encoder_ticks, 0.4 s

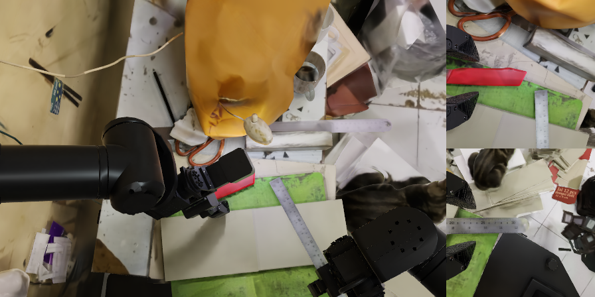R joints -29 -59 57 -109 55 -75 70, 206 -279 43, -13 -9 -99, -51 86 -1, 49. L joints 102 159 70 -95 97 44 25, 373 -40 49, 16 -30 -94, -88 -47 0, 46. Camera 245 -57 1001, 23 1 -97, 6 -100 0
1713,1378,2696,806,2678,1198,2843,49,3204,3858,2850,968,3153,2544,2337,46

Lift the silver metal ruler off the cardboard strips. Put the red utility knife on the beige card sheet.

1681,1371,2746,803,2701,1223,2807,50,3212,3869,2844,986,3144,2539,2328,47
